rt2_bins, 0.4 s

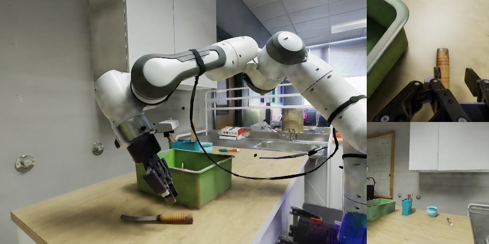R 411 386 72, -41 -23 -88, -51 86 1, 40. Camera 75 786 292, 59 -81 -6, -81 -59 -4

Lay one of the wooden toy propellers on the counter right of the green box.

0 143 90 171 154 82 113 183
